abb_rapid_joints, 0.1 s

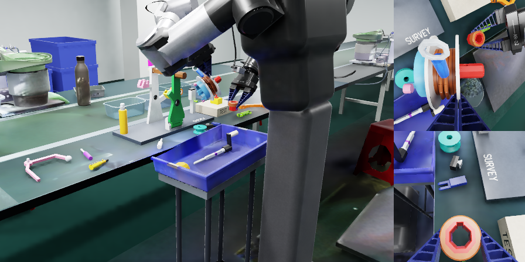R joints -22 -59 24 -89 80 -68 9, 340 -206 70, 4 70 -71, 100 -5 0, 46. L joints -56 32 -30 -107 75 92 44, 333 -37 219, -1 -54 -84, -37 -78 50, 4. Camera -569 1004 473, 64 -69 -33, -73 -68 1
T_ROB_R: MoveAbsJ [-22.2,-58.7,23.6,-89.0,79.6,-68.1,8.9], vmax, fine, tool0;
T_ROB_R: g_MoveTo 45.7;
T_ROB_L: MoveAbsJ [-56.4,32.2,-30.2,-107.0,74.9,92.2,44.4], vmax, fine, tool0;
T_ROB_L: g_MoveTo 3.9;

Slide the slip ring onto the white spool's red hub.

T_ROB_R: g_MoveTo 0.0;
T_ROB_L: MoveAbsJ [-56.5,32.0,-29.9,-106.5,75.2,92.5,44.3], vmax, fine, tool0;
T_ROB_L: g_MoveTo 0.0;
